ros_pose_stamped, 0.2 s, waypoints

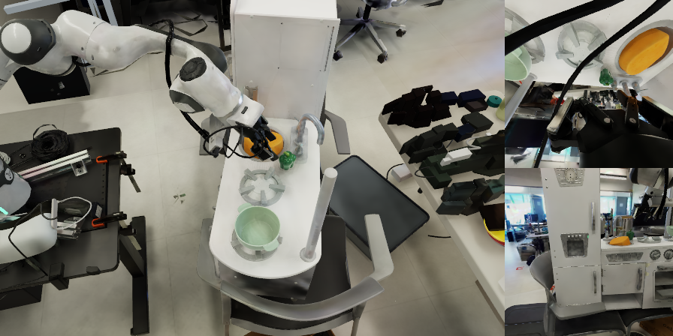R 853 -111 388, 57 -6 -82, 10 99 0, 72. Camera 677 -799 1190, 10 61 -78, 99 -16 1
pose: {position: {x: 0.8530, y: -0.1108, z: 0.3881}, orientation: {x: 0.048, y: 0.952, z: -0.018, w: 0.301}}
gripper: {position: 0.0720}

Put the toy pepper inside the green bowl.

pose: {position: {x: 0.8592, y: -0.0974, z: 0.3881}, orientation: {x: 0.045, y: 0.954, z: -0.018, w: 0.297}}
gripper: {position: 0.0721}
